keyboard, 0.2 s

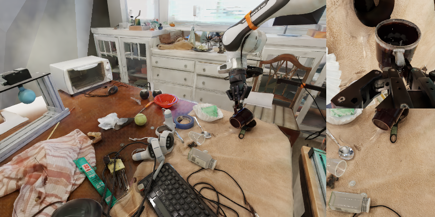R 350 377 634, 2 82 -57, 36 -54 -76, 15. Camera 514, 0 52 85, 100 1 0

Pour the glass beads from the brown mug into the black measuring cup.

> x15
